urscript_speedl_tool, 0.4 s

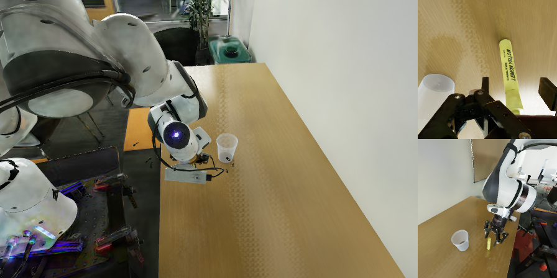R -61 708 593, 5 88 48, -99 -1 11, 62. Camera 798, 1 70 71, 100 -1 0

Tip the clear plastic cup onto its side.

speedl(in_tool([0.000, 0.000, -0.001, 0.00, 0.00, 0.00]), a=5)
rq_move(76)
